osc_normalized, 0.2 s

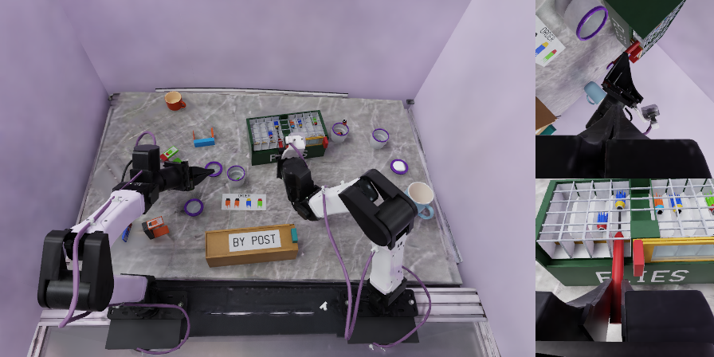R 427 -62 98, 97 14 -21, 14 -99 -2, 12. L 332 159 161, 59 -59 -55, 71 6 70, 0. Camera -164 16 965, 51 -3 -86, -1 -100 2

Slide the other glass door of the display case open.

[-0.005, -0.002, -0.003, 0.000, 0.000, 0.000, 1.00, 0.000, 0.000, 0.000, 0.000, 0.000, 0.000, 1.00]
